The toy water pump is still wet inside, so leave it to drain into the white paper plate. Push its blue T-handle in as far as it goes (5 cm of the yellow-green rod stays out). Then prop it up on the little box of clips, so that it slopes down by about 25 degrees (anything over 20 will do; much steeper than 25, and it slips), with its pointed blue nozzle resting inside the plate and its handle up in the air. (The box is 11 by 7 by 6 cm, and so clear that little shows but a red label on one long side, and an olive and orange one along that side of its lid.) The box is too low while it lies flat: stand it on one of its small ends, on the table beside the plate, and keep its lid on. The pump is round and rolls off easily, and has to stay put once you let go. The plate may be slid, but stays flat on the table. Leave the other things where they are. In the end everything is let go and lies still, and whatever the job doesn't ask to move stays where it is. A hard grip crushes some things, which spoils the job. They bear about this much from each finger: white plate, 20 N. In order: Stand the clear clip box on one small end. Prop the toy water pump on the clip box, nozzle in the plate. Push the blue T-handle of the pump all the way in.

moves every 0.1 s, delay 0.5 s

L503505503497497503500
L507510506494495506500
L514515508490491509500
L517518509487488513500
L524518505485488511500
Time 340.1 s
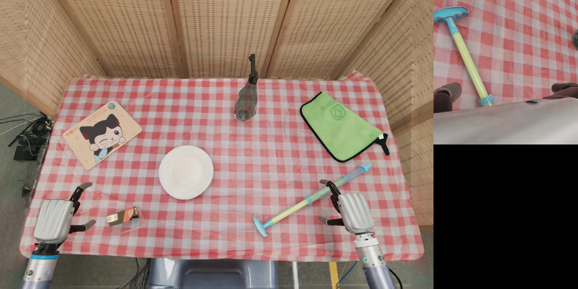C570 R586677273444575535499457590101e618605200 L413671270556572542502449586102e383605199

L524516502485488510500
L523514497486487510500
L523513495487486511500
L523513490487486511500
L522513486486486512500
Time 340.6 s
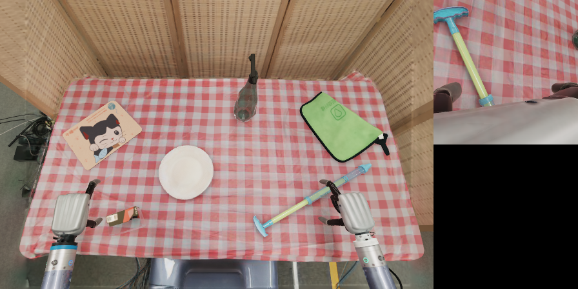C570 R586677273444575535499457590101e618605200 L416679273532588536498463593102e385609202

L522514481486486512500
L521514478486486513500
L516512480489489510500e549530502
L512509483492492508500e536521495
L505505490496495504500
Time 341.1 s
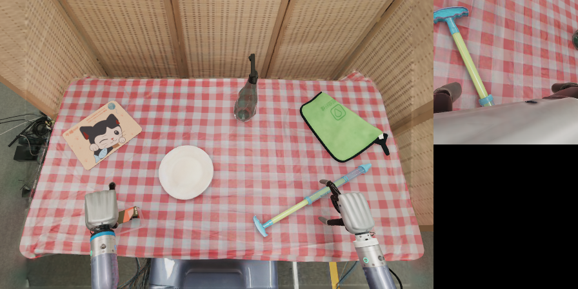C570 R586677273444575535499457590101e618605200 L424687270501599514482486597102e399628213

L503502497
hold
hold
hold
L500510500
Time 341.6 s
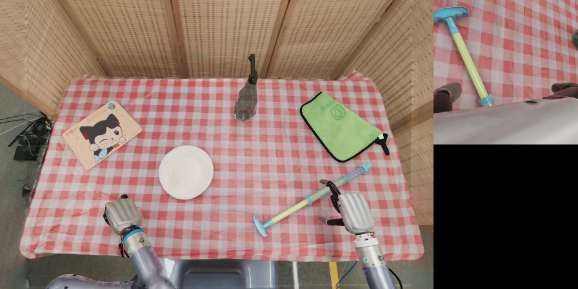C570 R586677273444575535499457590101e618605200 L432692261481598493466500594102e422644218

L500521500
L500524499
L499521499
L500515499
L500512499
L500507499500500500460
L500502499500500500460
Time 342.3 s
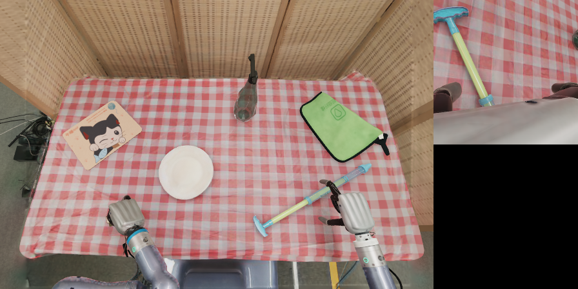C570 R586677273444575535499457590101e618605200 L432697261481598493464500593102e424645217

L500500500500500500460
L500500500500500500460
L500500500500500500460
L500500500500500500460
hold
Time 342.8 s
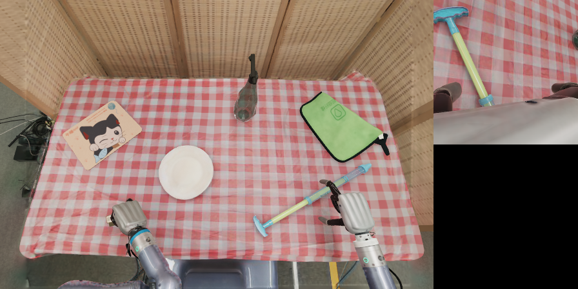C570 R586677273444575535499457590101e618605200 L432703260480598493464500593073e424646215

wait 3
L500494502501500497490
L499488503502500494490
L495481505505500485490
L492479505508500477490
L488480505509500475490
L487482505508500475490
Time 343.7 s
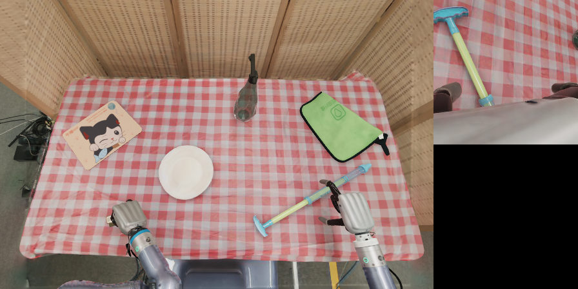C570 R586677273444575535499457590101e618605200 L432703261482598493465500594067e421645213

L485485504508501475490
L483486504508501475490
L481490502507501476490
L481493503507501476490
L480498502507501477490
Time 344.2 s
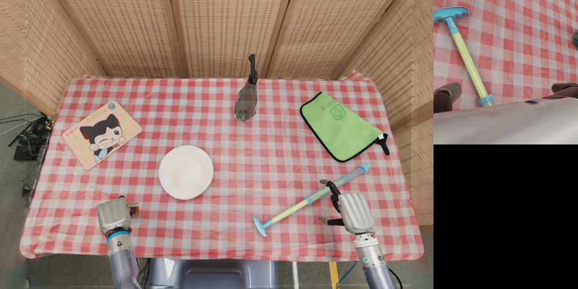C570 R586677273444575535499457590101e618605200 L430695263516599504465502594067e405637207

L479501500508501478490
L480505499507501477490
L487503502508503481490e522520455
L487510496503502489490
L485515495501499492490
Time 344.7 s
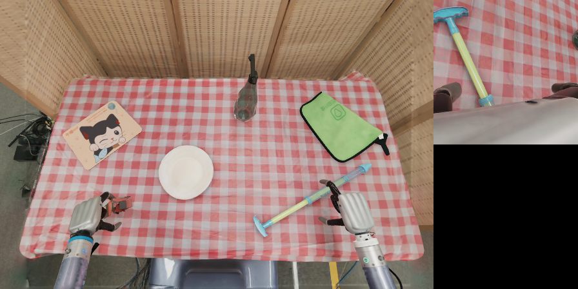C570 R586677273444575535499457590101e618605200 L424689266561577519465504594067e385614186

L488513496502500491490
L493509500506503485490e483493543
L494509501507504486490
L493512500506503490490
L498511501504501493490
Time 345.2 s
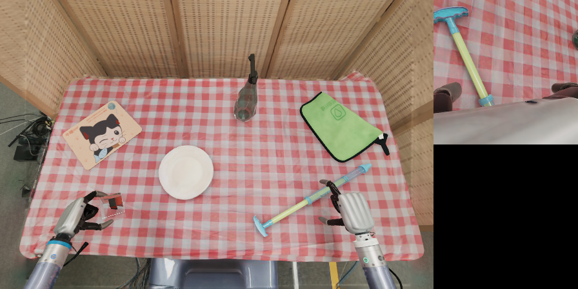C570 R586677273444575535499457590101e618605200 L418689267584547527467505594067e389614168

L499513500502502498490
L499509501
L500507501
L501503501
hold
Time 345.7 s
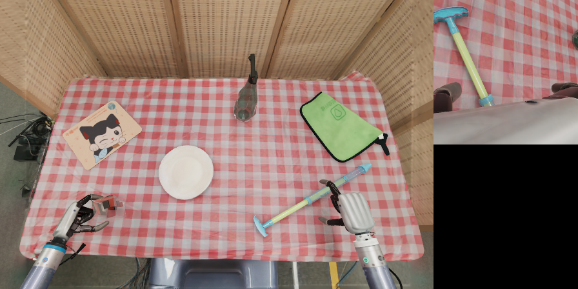C570 R586677273444575535499457590101e618605200 L413695267593522529469506595067e387616181

L501498502
L501498502
L501498501
hold
hold
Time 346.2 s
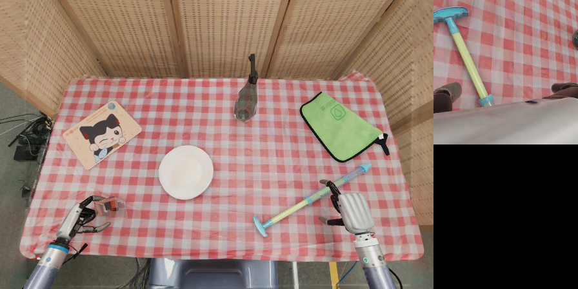C570 R586677273444575535499457590101e618605200 L413699267594521528470506595067e388621184

hold
hold
L500500500500500500530
L500500500500500500530
L500500500500500500523
L500501500500500500506
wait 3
R507503504498498496500 L495500498
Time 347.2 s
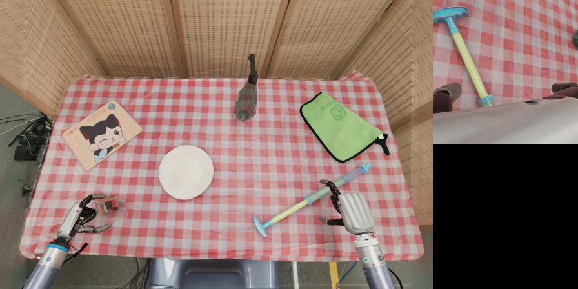C570 R586677273444575535499457590101e618605200 L413699267594520528470505595085e388621184

R513507508496496492500 L490499497
R524513515494493485487 L483495495499500502500
R530518519492491480487 L479492495
R534521521492490478486 L479488495498500505500
R533523521492490479492 L481488496496501509500
R533527520491490479488 L484483499495500509500
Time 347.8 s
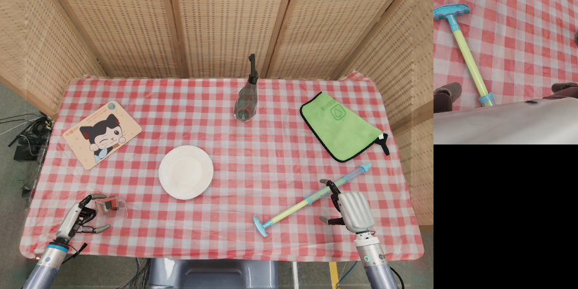C570 R588678273446578533496459591101e618604202 L412698267594520529470505595087e388620184

R533528521491490479492 L485481500494500509500
R529527518493491481491 L490481501495500506500
R525525516494492483495 L492482501497500505500
R517520511495494488495 L495487501498500503500
R512513508497496492500 L496490501
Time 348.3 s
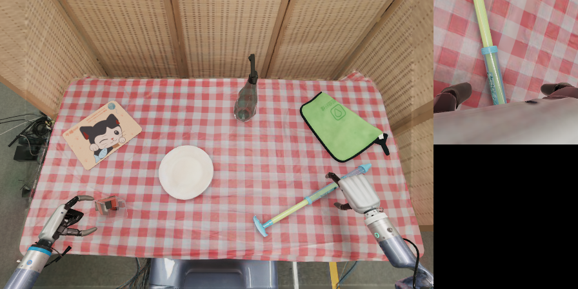C570 R603688283471595514471477593078e616599212 L403694265592530527470507595087e384612183

R506507504498498496500 L498495500
R502503501 L499498500
hold
hold
hold
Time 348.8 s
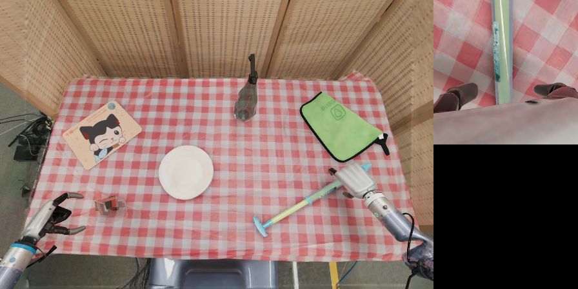C570 R615700290497600501455498589064e611603220 L399686265589540524470509595087e382599181

R500510499500500499495
R500519500500500500495
R500521499500500500495
R501518499
R500513499
R500510499
R500505500500500500460
